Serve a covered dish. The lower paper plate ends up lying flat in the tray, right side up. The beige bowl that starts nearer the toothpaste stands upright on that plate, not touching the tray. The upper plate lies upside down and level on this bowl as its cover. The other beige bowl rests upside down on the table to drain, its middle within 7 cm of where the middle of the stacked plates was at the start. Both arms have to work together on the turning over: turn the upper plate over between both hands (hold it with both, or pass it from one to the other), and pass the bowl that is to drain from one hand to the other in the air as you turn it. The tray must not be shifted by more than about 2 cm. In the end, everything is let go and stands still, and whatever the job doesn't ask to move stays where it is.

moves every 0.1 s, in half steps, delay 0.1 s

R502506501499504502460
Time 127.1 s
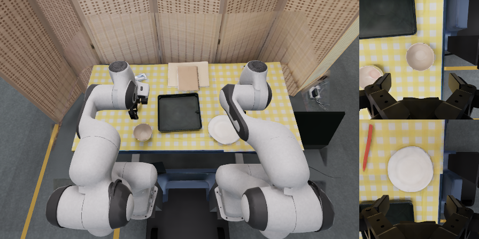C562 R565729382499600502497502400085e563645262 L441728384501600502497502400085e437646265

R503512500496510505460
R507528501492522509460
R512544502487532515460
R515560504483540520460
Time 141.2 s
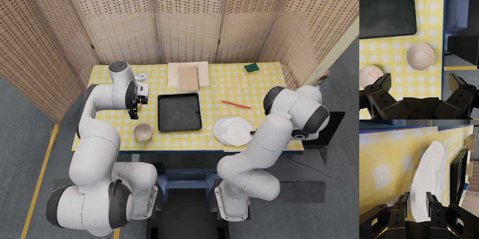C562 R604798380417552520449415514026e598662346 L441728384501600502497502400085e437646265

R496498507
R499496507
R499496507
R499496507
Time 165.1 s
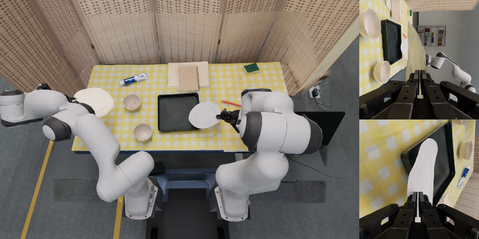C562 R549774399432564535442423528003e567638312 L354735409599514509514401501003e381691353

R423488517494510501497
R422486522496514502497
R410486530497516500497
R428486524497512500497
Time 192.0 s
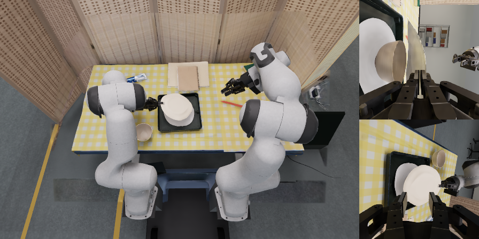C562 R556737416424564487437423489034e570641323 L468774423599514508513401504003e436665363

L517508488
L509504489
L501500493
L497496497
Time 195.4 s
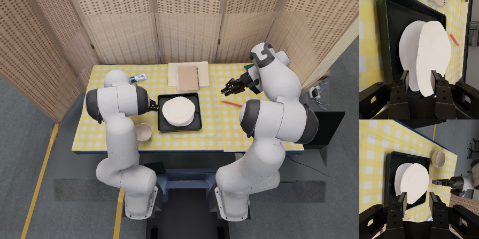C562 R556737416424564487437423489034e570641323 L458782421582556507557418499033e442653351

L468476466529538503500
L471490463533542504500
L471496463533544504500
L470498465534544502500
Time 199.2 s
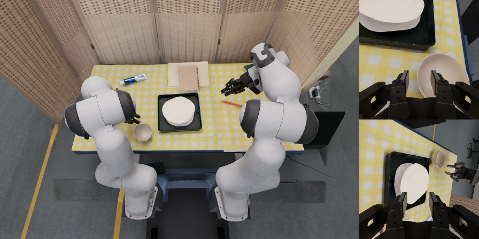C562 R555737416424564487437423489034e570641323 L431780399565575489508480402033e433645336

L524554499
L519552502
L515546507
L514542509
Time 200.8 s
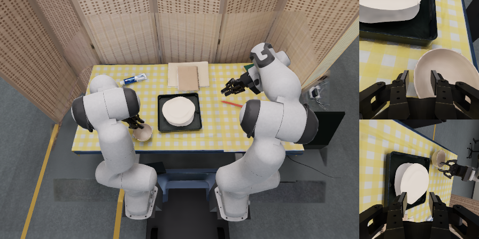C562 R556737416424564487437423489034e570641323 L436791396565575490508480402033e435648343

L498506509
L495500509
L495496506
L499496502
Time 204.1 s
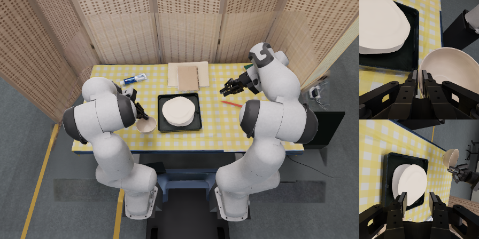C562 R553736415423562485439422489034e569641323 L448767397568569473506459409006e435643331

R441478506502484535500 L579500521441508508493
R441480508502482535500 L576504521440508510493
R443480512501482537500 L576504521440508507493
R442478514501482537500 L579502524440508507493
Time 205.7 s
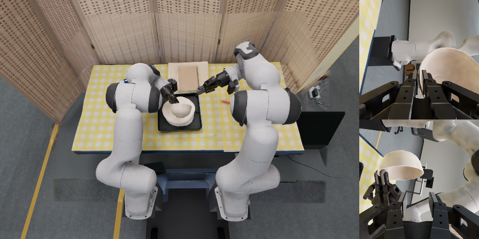C562 R519725412410515460492402481034e566649341 L498754400560505420501400494006e451672368

R502490517504496514500 L545504524469504503493
R503490518504498511500 L539502522473504504493
R502490517504498511500 L535502521477504502493
R502492517504498511500 L530504520480502502493
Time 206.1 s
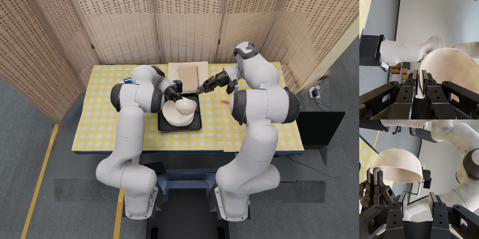C562 R519725412410514459494402481034e566650342 L504753401558494419501400508006e453679371

R501496514502498510500 L524504518483502502493
R502500510 L523506516483502502493
R501502506 L524506515483502502493
L526506516483502502493
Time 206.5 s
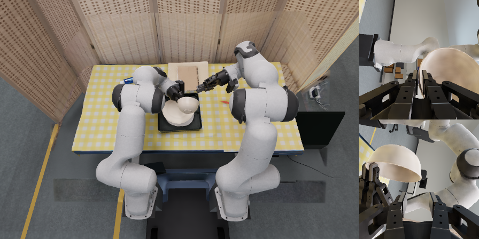C562 R519724414409510459498402480034e566651344 L507752402558489419502401515006e453681373

L524508515486502501493
R500496497 L520508514489502501493
R500496497 L514510514492502501493
R500496497 L510510513494502501493
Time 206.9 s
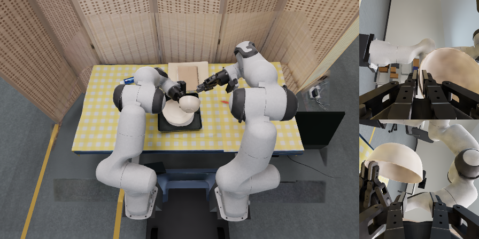C562 R519724414409509459499402479034e566652345 L509752402558486420502402519006e453683373

R500496497 L510508513
R500496497 L508508512
R500496497 L510508510
R500496497 L506508508
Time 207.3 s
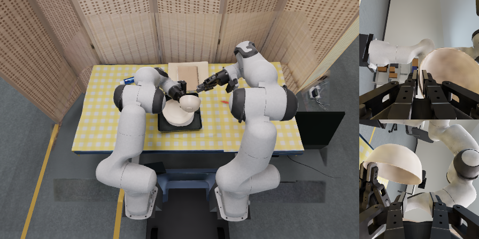C562 R519724414409509459499402479034e566652345 L509752403557485420502402520006e453684374

R500496497 L505506504
R500498497
hold
L497496500
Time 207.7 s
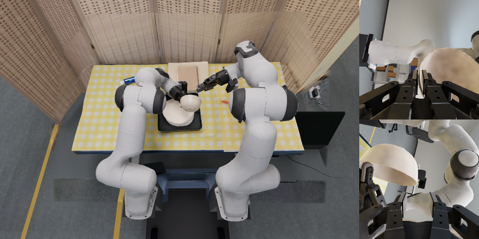C562 R519724414409510459499402479034e566652345 L510753404557483419502402521006e454687375

L498496499
R500502497
R500502497
R500502497 L500498497
L500498497
L500498497
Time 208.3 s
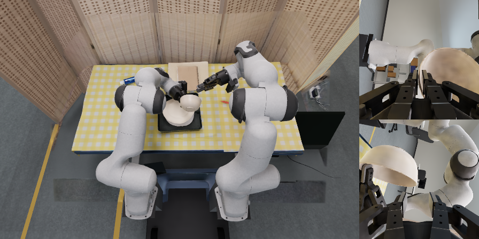C562 R519724414409509459499402479034e566652345 L510753404557483419502402521006e454687375

L500498497
L500498497
L500498497
L500498497
L500498497
L500498497
hold
L501500496
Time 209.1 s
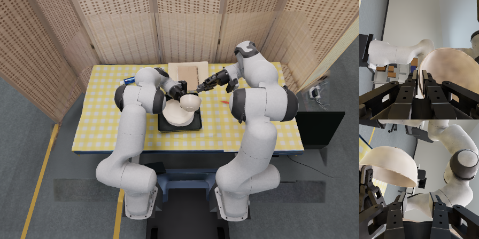C562 R519724414409509459499402480034e566652344 L510753404557484419502402521006e453687375

L501500496
hold
hold
hold
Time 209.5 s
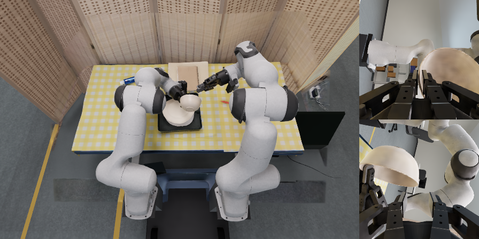C562 R519724414409510459499402480034e566652344 L510753404557483420502402521006e453686375

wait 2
R490504497
R479506493498500499500
R465510486497502500500
R454510483
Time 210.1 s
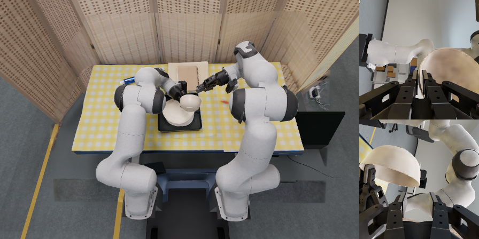C562 R518725414409510459498402480034e566651344 L510752403557483420502402522006e453686375

R452508483496504502500
R457504483
R466500482
R474498484
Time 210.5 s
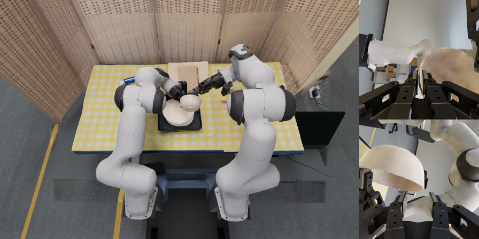C562 R512727411410510459498402481034e564651343 L510753403557484420502402521006e454686375

R479496488
R480496489
R480496489
R479496488
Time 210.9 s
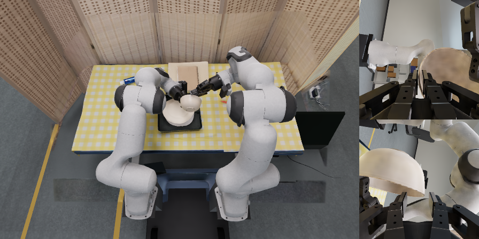C562 R510728408409510459497402482034e563649341 L510753403557484420502402521006e454686375

R482496490
R487494494
R490494500
R493494502
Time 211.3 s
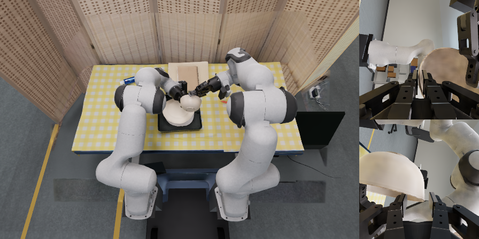C562 R509728406409510459497402483034e563649340 L510753403557484420502402521006e454686375

R492494504
R492496504
R493496502
R496498502
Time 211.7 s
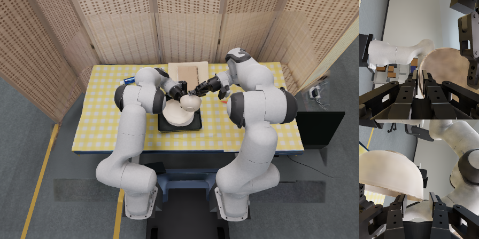C562 R508727406409509460497402482034e563648340 L510753403557484420502402521006e454686375

hold
hold
hold
hold
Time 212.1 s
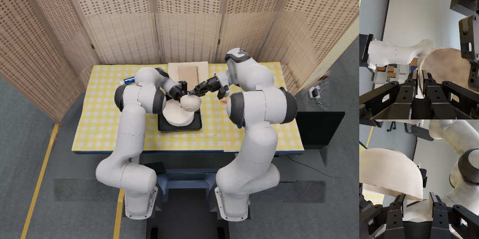C562 R507727407409509460498402482034e563648340 L510753403557484420502402521006e454686375

hold
hold
hold
hold
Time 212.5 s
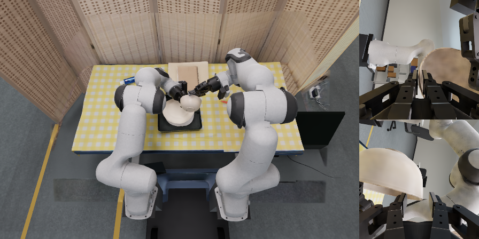C562 R508727407409509460498402482034e563648340 L510753403557484419502402521006e454686375

hold
R500500500498500499466
R500500500498500499466
R500500500498500499469
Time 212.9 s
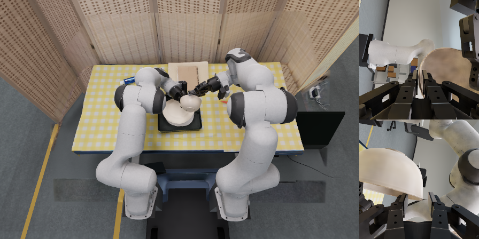C562 R508727407409509460498402482027e563648340 L510753403557484419502402521006e454686375

R500500500498500499477
R500500500498500499486
R500502500498500499493
R500502500498500499493
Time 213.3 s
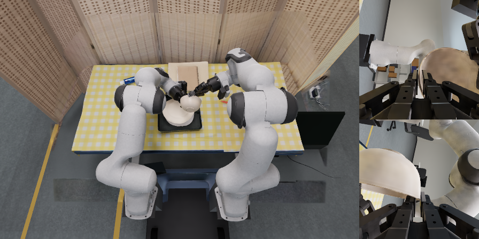C562 R508727407409509460498402482007e563648339 L510753404557485420503402521006e454686375

R500502500498500499493
hold
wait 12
L500498500498500499523
L500498500498500499523
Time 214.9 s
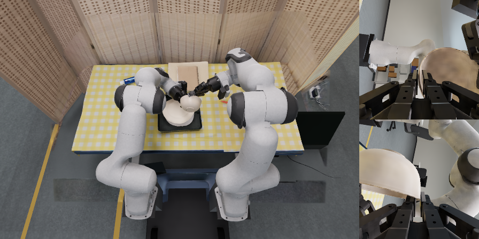C562 R508727407409509460498402483007e563648339 L510753403557484419502402521007e454686375

L500498500500500500522
L501508506502498504512
L499512507502496504500
L499514507502496504500
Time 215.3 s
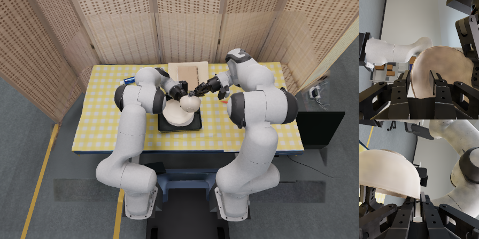C562 R508728407408509461497402483007e563648339 L510751403556482419500402522030e454686375

L499514507502496504500
L499514507502496504500
L499512504
L499508504
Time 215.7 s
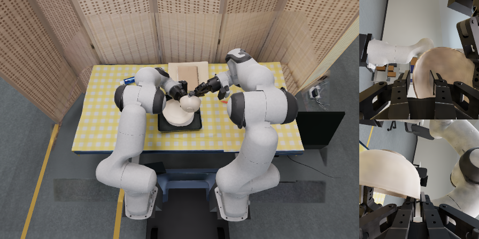C562 R508728407408509461497402483007e563648339 L510752403557484419501402521030e454686375

L500504500
hold
R502496501
hold
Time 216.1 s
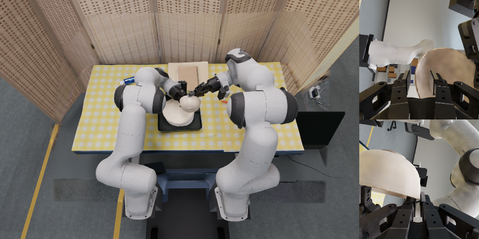C562 R507728407409509461497402482007e563648339 L510753404557484420502402521030e453686375

L500502510
L498504519
L492508540
L486512561
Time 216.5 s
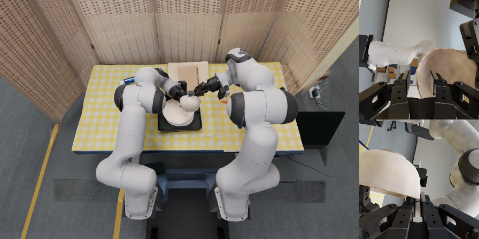C562 R507727407409509460498402482007e563648339 L510753404558484420502402521030e453686375

R506506499496500499494 L464510566
R510510500493502499494 L445506561
R522518502486508499494 L421492539497506497500
R532526503477512499494 L407484519497508497500
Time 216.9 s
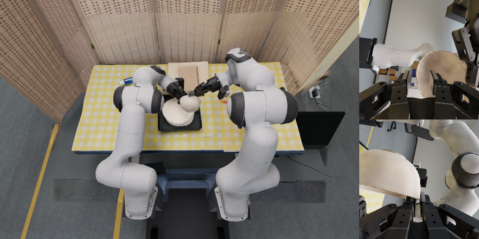C562 R508727407409509460498402482007e563648339 L506754411560485421502402520030e450690377

R537530502473514498494 L405480505498508499500
R544536500467518499494 L401478494500510500500
R547538503463522498494 L401474488501510498500
R543534502464522499494 L412472484503510497500
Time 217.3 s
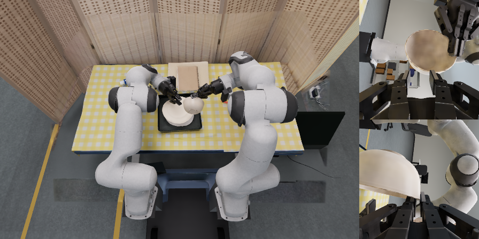C562 R513732407407507464495400493007e564650341 L493752413560483422502403523030e444691378

R546536504460526498494 L425472484504508498500
R550540505456528497494 L435474485504508498500
R556546505451532496494 L456478484504508498500
R560550506450534498494 L472482484503508497500
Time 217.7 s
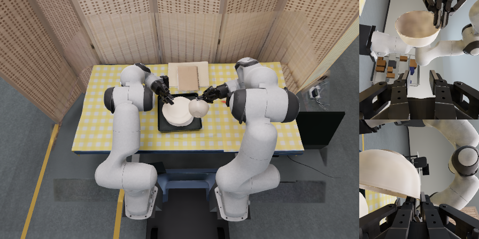C562 R520738406404505471492401511007e567651343 L483750413560484422503403522030e441690378

R562554507449536496494 L484486484503506497500
R562556510449536496494 L489488485503506497500
R561558511449536496494 L489490485503506497500
R559560510448534494494 L489490485501506498500
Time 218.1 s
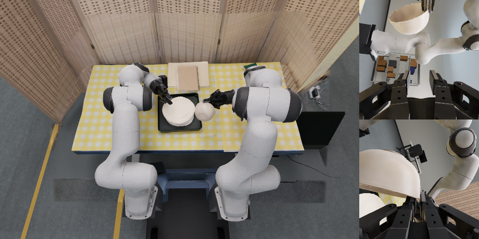C562 R529745406401502484493406534007e570653345 L481749413560484421502402522030e440690378

R559560510448534494494 L490490487501506498500
R559562510448534494494 L495492491
R561560511448536494494 L498494493
R562562510448536494494
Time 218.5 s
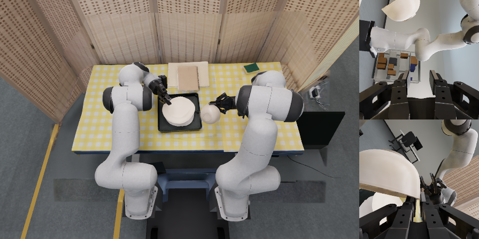C562 R539753407400503497496417556007e573655348 L480748411558484420502402521030e440689378

R563562508448536494494
R563562508448536494494
R563562508448536494494
R562562507450534495494
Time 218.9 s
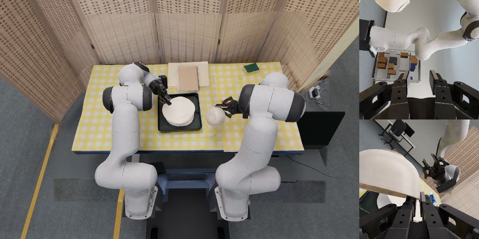C562 R548761408401508509502432574007e575656349 L480748411557484419502402521030e440688377

R560566506451534496494 L500502503
R557568506454532496494 L500502503
R547578505461528497494 L500502503
R539586503471522497494 L500502503
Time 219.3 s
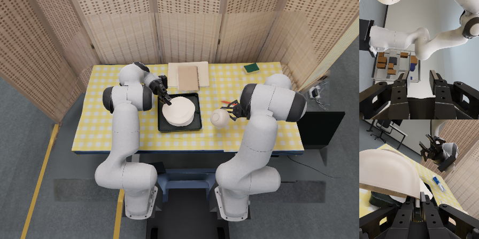C562 R557769408403514519510449586007e577658351 L480748411557484419502402521030e440688377

R526594503480516499494 L500502503
R519596505487512500494 L500502503
R515584510492508501494
R514576511496506499494
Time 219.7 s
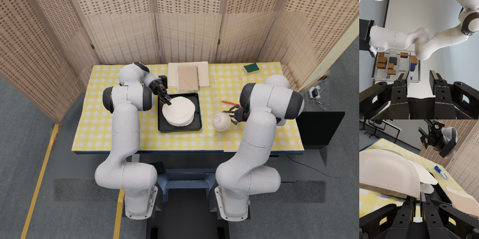C562 R560780407404517523514457589007e579663356 L480748411557484420502402521030e440688377

R511564512
R511552512
R510544510500506500494
R510538510502506501494
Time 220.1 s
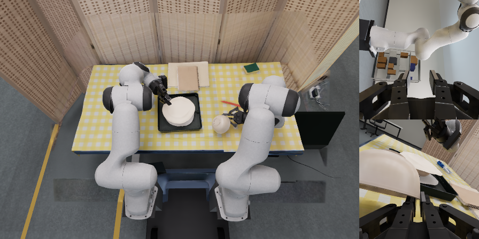C562 R561788407404518523514459590007e580669361 L480748411557484420502402521030e440688377

R508532509502506501494
R507530511502508501494
R505528509500508503494e522520508
R506528508500508503494e525520508
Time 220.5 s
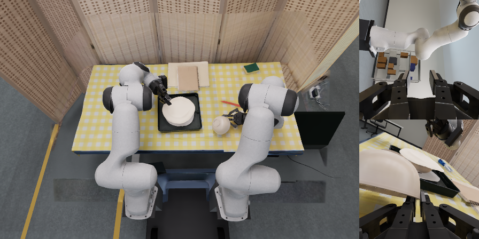C562 R561791407404518523514459590007e581672363 L480748411557484420502402521030e440688377

R506526508502506501494
R509524508500506500494
R506520508500506500494
R505516507
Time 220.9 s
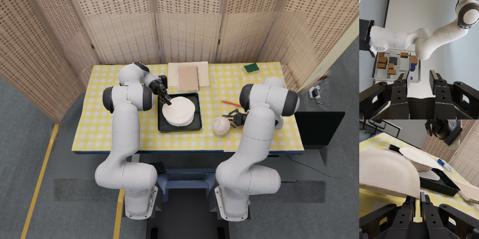C562 R562793408404517523515459590007e582674364 L480748411557484419502402521030e440688377

R505514507
R505512507
R505512507500506500494
R503512505
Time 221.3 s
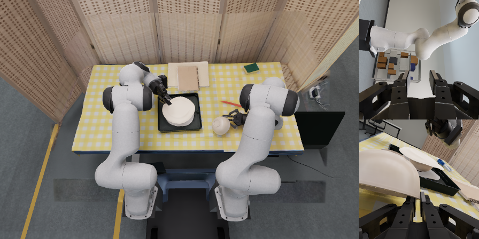C562 R562794408404517523515459590007e583675364 L480747411557484419502402521030e440688377

R503510503
R502506501
hold
hold
